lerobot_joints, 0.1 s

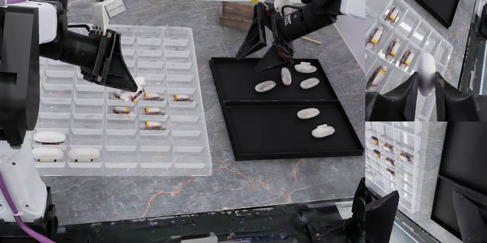R joints 9 108 84 -42 -34 15, 383 -138 125, 25 62 -75, 11 -79 -61, 76. L joints -4 90 57 -35 64 27, 283 140 142, 10 -91 -40, -75 -34 57, 22. Camera -266 190 713, 61 -20 -77, -12 -98 16
{"right_j1.pos": 8.9, "right_j2.pos": 108.0, "right_j3.pos": 83.8, "right_j4.pos": -41.6, "right_j5.pos": -34.2, "right_j6.pos": 15.0, "right_grip.pos": 87, "left_j1.pos": -3.9, "left_j2.pos": 90.5, "left_j3.pos": 57.5, "left_j4.pos": -34.8, "left_j5.pos": 63.9, "left_j6.pos": 27.1, "left_grip.pos": 26}

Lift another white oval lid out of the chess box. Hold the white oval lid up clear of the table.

{"right_j1.pos": 9.8, "right_j2.pos": 115.1, "right_j3.pos": 96.0, "right_j4.pos": -57.0, "right_j5.pos": -23.3, "right_j6.pos": 3.3, "right_grip.pos": 87, "left_j1.pos": -2.9, "left_j2.pos": 92.3, "left_j3.pos": 61.6, "left_j4.pos": -56.1, "left_j5.pos": 57.1, "left_j6.pos": 53.4, "left_grip.pos": 0}
